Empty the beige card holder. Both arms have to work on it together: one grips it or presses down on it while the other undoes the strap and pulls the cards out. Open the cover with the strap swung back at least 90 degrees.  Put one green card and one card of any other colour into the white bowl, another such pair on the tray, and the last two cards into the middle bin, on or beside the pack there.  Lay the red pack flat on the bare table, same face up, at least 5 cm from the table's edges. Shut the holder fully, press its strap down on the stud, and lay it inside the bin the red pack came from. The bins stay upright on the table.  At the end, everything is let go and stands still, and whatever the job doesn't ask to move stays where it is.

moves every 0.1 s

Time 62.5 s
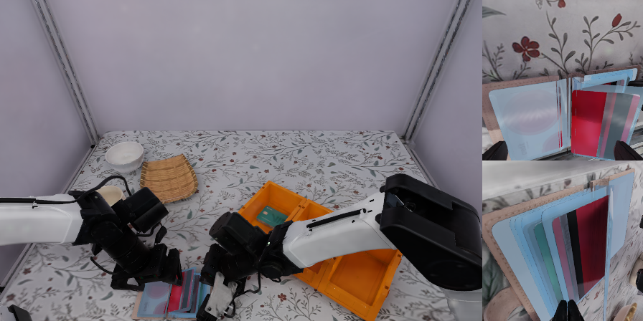C540 R473661339433573516429431515000 L454656332530595497595469496087

R508511496499500496500
R508510496499500496500
R508510496499500496500
R508510496499500496500
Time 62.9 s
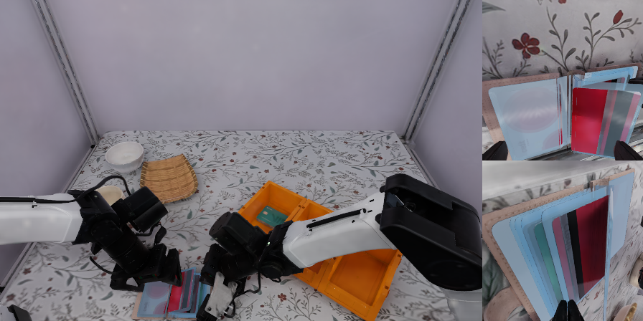C540 R473661339433573516429431515000 L454656331530595495595469496087

R508511496499500496500
R508506496499500498500
R509502497500500500500
R510495496
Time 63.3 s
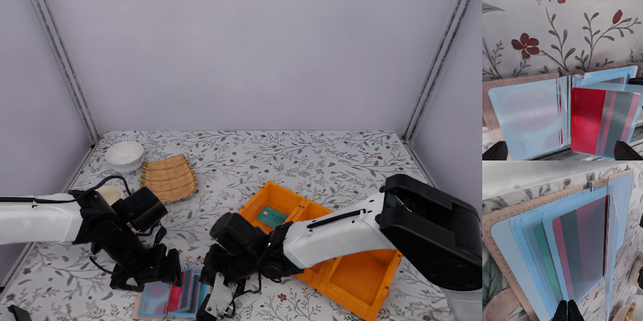C540 R473661339432572517430430514000 L454656331530595495595469496087

R511488497500500501500
R513479496
R514470496
R511471496
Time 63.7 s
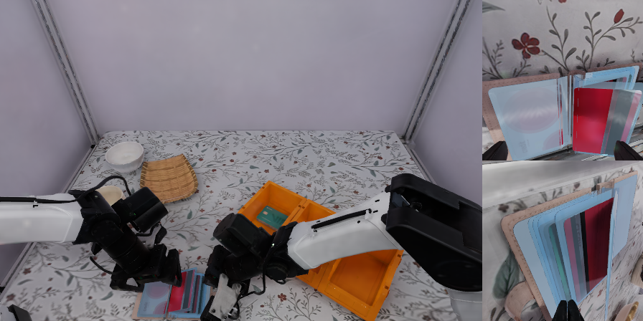C540 R476661337435574516428433515000 L454656331530595495595470496087

R506471498
R501472500501500504500
R499473501502500505500
R497472501502500506500
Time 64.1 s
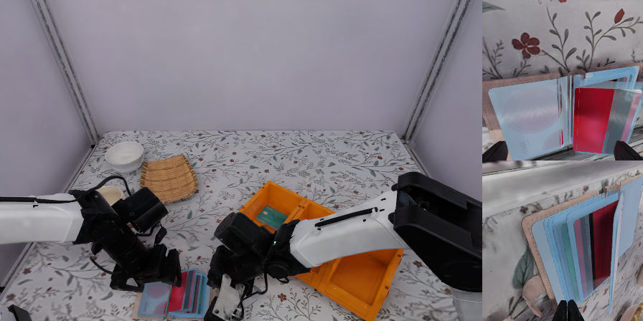C540 R477661336436576515426435516000 L454656331530595495595470496087

R496472502502500506500
R496478502502500505500
R498488502501500503500
R499498501
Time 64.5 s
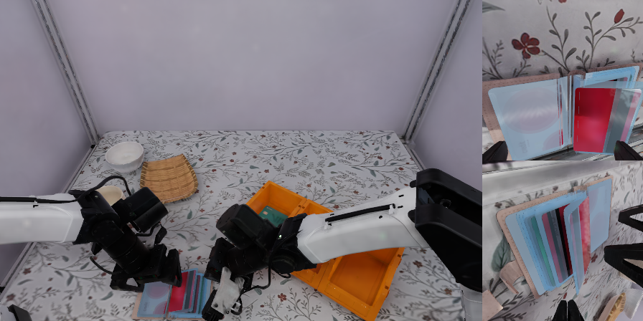C540 R476654337433572517429431514000 L454656331530595495595470496087

R499502501
R500502501
R499502501
R499502501
R499502501
R500502501
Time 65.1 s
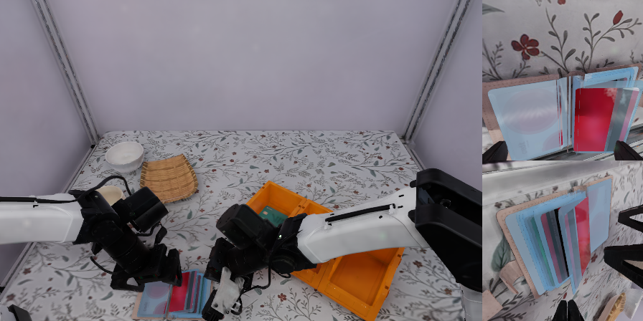C540 R476654337433572517429431514000 L454656332530595496595469496087

R499502501
R499502501
R499502500
R499502500
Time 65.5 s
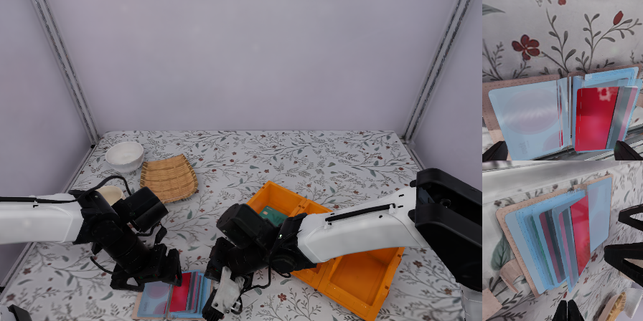C540 R477654337433572517429431514000 L454656332530595496595470496087

hold
hold
R499502500
hold
